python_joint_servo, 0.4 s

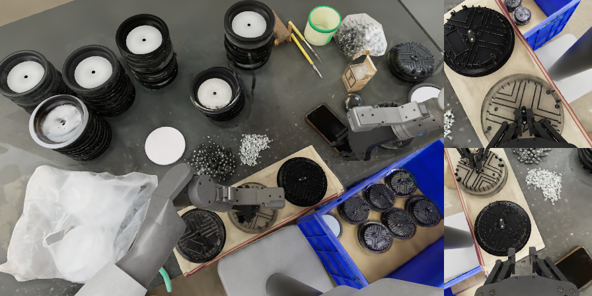R joints 128 79 -125 -119 58 39 51, 354 -174 141, 17 57 -80, 96 -27 1, 20. L joints -102 47 112 -106 -48 17 -59, 319 47 47, -24 -52 -82, -91 42 0, 8. Camera 267 159 790, 30 -12 -95, -41 -91 -1
right.servo_j([2.240, 1.375, -2.176, -2.073, 1.017, 0.688, 0.882])
right.gripper.move(0.020)
left.servo_j([-1.777, 0.820, 1.954, -1.853, -0.840, 0.289, -1.023])
left.gripper.move(0.008)

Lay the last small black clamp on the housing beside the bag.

left.servo_j([-1.791, 0.823, 1.947, -1.853, -0.849, 0.295, -1.035])
left.gripper.move(0.034)
